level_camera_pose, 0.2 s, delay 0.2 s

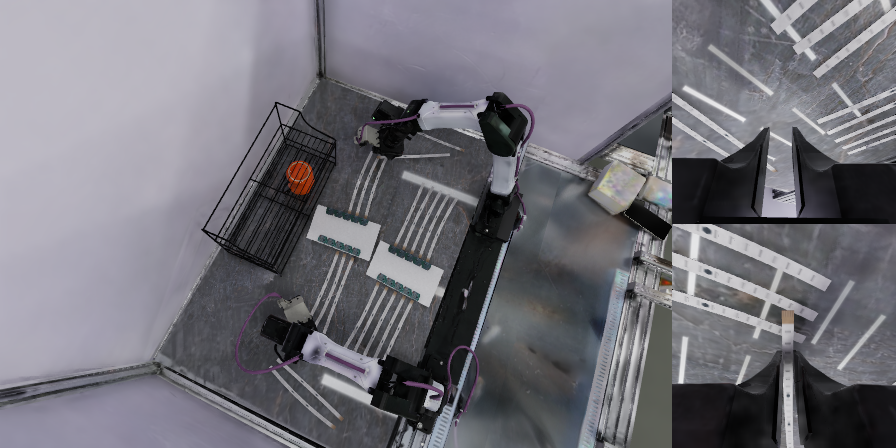R 186 1109 604, -29 96 0, 0 0 100, 8. L -56 1084 -18, 4 100 8, 90 -7 42, 19. Camera 1142, 1 95 31, 100 -1 0
R547777401471596500500500600008 L486771246504600508590493542019

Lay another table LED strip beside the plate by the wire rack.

R538771396463593497478494597000 L487772228510599497581493558019
